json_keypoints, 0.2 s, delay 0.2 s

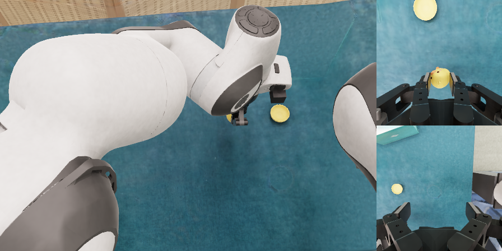R 327 -303 301, -1 -1 -100, -100 0 1, 85. L 484 -137 103, 3 -1 -100, -100 0 -3, 30. Camera 104 -11 873, 41 -2 -91, -4 -100 0
{"right": {"points": [328.2, -301.5, 420.5, 379.9, -302.6, 300.2, 275.0, -302.8, 300.9]}, "left": {"points": [481.3, -135.3, 222.8, 459.6, -137.0, 102.2, 509.4, -137.1, 103.5]}}

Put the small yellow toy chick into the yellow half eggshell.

{"right": {"points": [329.8, -302.0, 420.3, 381.4, -303.1, 299.9, 276.4, -303.4, 300.7]}, "left": {"points": [511.8, -252.0, 203.6, 501.7, -252.1, 83.6, 521.7, -252.1, 83.6]}}
